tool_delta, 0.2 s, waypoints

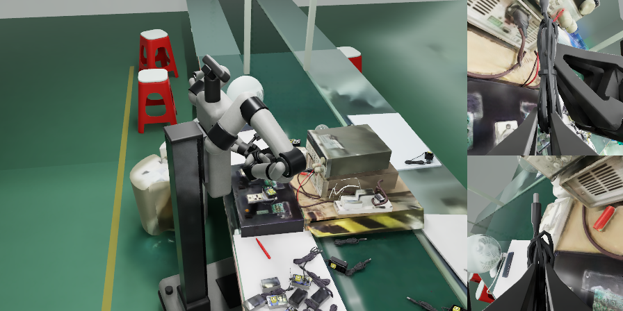R 193 1052 1533, 53 30 79, 36 77 -53, 8. L 142 1078 1532, 84 19 -52, -18 -79 -59, 10. Base. Camera 1277, 0 56 83, 100 0 0

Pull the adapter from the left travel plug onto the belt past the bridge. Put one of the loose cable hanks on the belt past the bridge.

R500503499500500500492 L502505501498500501490 B500500500
